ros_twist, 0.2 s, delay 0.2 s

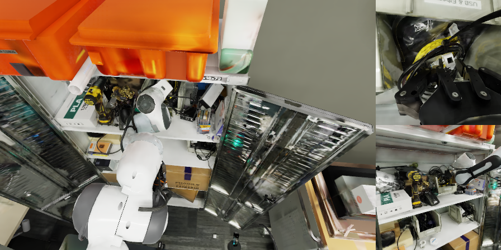R 876 28 452, 82 11 -56, -13 99 1, 33. Camera 153 -236 1122, 61 10 -79, 17 -99 0

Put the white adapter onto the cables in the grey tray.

twist: {linear: {x: -0.002, y: -0.002, z: 0.001}, angular: {x: 0.00, y: 0.00, z: 0.00}}
gripper: {position: 0.033}
